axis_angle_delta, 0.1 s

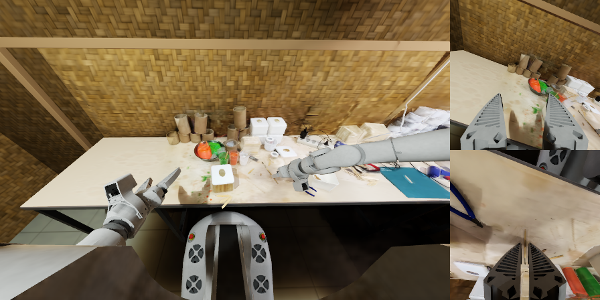R 357 -282 27, 48 14 -87, -29 96 0, 18. L 211 265 221, 92 1 -39, 15 -94 32, 119. Base. Camera -107 22 637, 75 -1 -66, 0 -100 1

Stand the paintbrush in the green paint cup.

right position: -0.2 -0.1 -0.6; rotation: -0.07 0.99 -0.08 0.1; gripper: 1.9
left position: 0.0 0.0 0.0; rotation: -0.07 0.98 0.16 0.1; gripper: 11.9
